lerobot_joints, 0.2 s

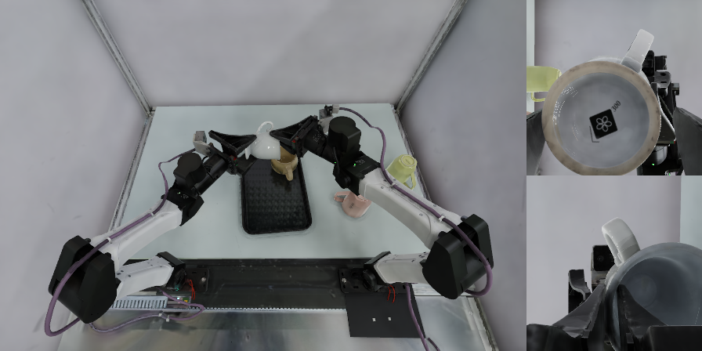R joints 31 78 59 11 -18 82, 333 -6 315, 65 75 -13, -1 -17 -99, 8. L joints -29 67 35 31 9 -90, 311 61 282, 78 -63 0, 1 0 100, 86. Camera -119 12 854, 51 2 -86, 1 -100 -2
{"right_j1.pos": 30.9, "right_j2.pos": 78.2, "right_j3.pos": 58.6, "right_j4.pos": 11.2, "right_j5.pos": -17.9, "right_j6.pos": 82.3, "right_grip.pos": 10, "left_j1.pos": -29.5, "left_j2.pos": 67.2, "left_j3.pos": 34.8, "left_j4.pos": 31.4, "left_j5.pos": 9.4, "left_j6.pos": -89.9, "left_grip.pos": 100}

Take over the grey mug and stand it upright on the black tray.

{"right_j1.pos": 30.9, "right_j2.pos": 78.2, "right_j3.pos": 58.6, "right_j4.pos": 11.2, "right_j5.pos": -18.0, "right_j6.pos": 82.3, "right_grip.pos": 0, "left_j1.pos": -29.3, "left_j2.pos": 67.0, "left_j3.pos": 34.6, "left_j4.pos": 30.0, "left_j5.pos": 9.8, "left_j6.pos": -89.8, "left_grip.pos": 100}
